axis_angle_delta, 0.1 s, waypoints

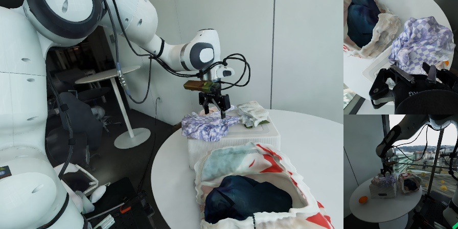R 617 147 218, -2 -2 -100, -13 99 -2, 88. Camera 188 -392 556, 36 85 -40, 87 -46 -20

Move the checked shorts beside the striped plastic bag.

position: -0.9 -0.2 -2.5; rotation: 0.65 -0.66 0.37 2.0; gripper: 8.8
